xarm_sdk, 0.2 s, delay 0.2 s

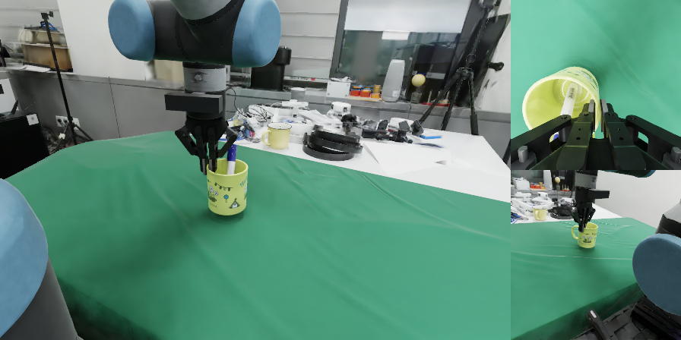R 417 90 117, 1 0 -100, -29 96 -1, 6. Camera -22 -206 352, 83 36 -42, 41 -91 4
arm.set_servo_cartesian([417.1, 90.3, 116.9, -179.7, 0.5, -162.9])
arm.set_gripper_position(58)

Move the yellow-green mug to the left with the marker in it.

arm.set_servo_cartesian([388.3, 145.8, 114.8, -179.9, -0.1, -132.0])
arm.set_gripper_position(0)
